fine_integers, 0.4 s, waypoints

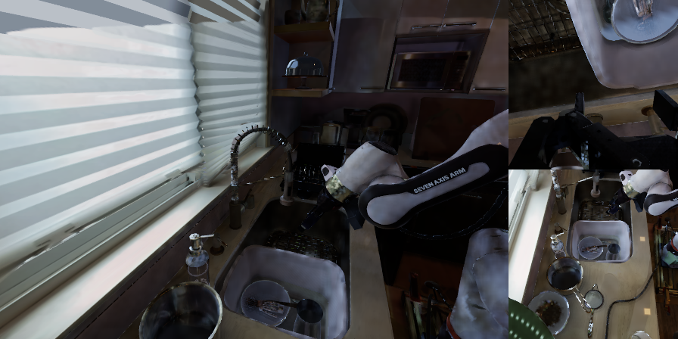R 435 -113 393, 51 -9 -86, 15 99 -2, 72. Camera 322 528 836, 40 -84 -37, -90 -43 0
43531,-11283,39333,1944,25966,-781,7158

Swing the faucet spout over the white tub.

44579,-16723,49783,2814,23715,-1107,7156
